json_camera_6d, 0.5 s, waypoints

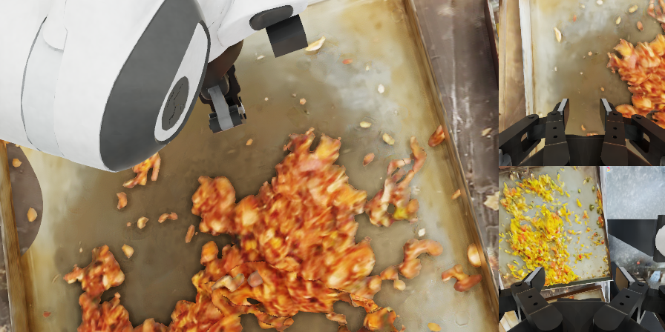R 384 66 370, 16 26 95, -7 96 -25, 85. L -24 -72 721, 15 23 96, 29 92 -27, 38. Camera 754, -16 -26 -95
{"right": {"position": [0.384, 0.066, 0.370], "rotation": [0.984, 0.025, -0.175, -0.069, 0.965, -0.254], "gripper": 0.085}, "left": {"position": [-0.024, -0.072, 0.721], "rotation": [0.946, -0.316, -0.075, 0.286, 0.920, -0.269], "gripper": 0.038}}

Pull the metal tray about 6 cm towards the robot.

{"right": {"position": [0.384, 0.066, 0.370], "rotation": [0.984, 0.025, -0.175, -0.069, 0.965, -0.254], "gripper": 0.085}, "left": {"position": [-0.012, -0.164, 0.776], "rotation": [0.959, -0.272, -0.081, 0.237, 0.924, -0.299], "gripper": 0.038}}
